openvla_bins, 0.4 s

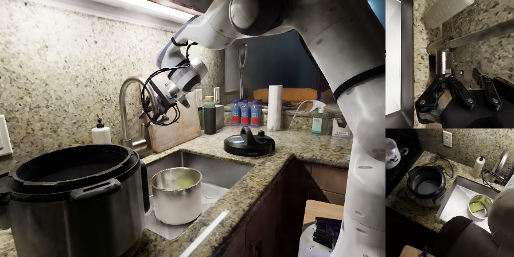R -209 -31 976, -72 66 22, -61 -75 27, 44. Camera 354, -3 -97 -23

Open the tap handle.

123 144 131 128 128 127 128
